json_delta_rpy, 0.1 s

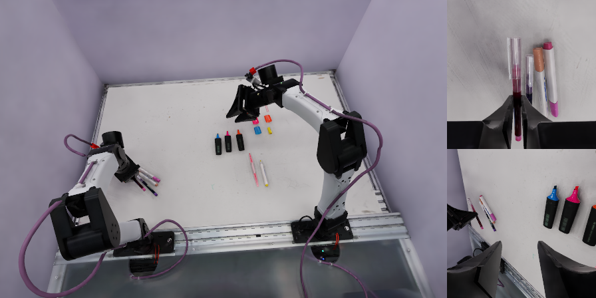R 399 -34 166, 25 73 -64, 7 -67 -74, 45. L 234 361 54, 25 23 -94, 69 -73 1, 9. Camera -137 27 889, 48 -2 -87, -7 -100 -2

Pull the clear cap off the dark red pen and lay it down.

{"left": {"position": {"x": 1.5, "y": -9.4, "z": 7.2}, "rotation": {"roll": -0.4, "pitch": 0.5, "yaw": 0.0}, "grip": 0.00}}
